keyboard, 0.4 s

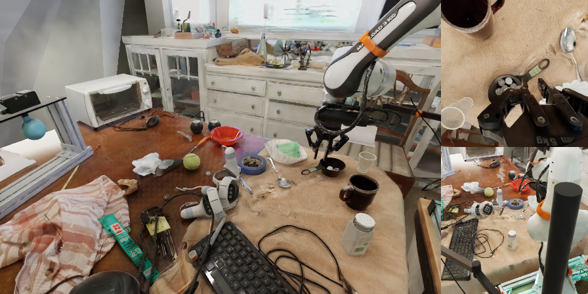R 340 424 634, -8 98 -16, -95 -3 31, 28. Camera 506, -1 52 86, 100 1 0

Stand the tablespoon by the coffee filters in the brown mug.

> a49 f2 s6 i5 q9 l1 x1
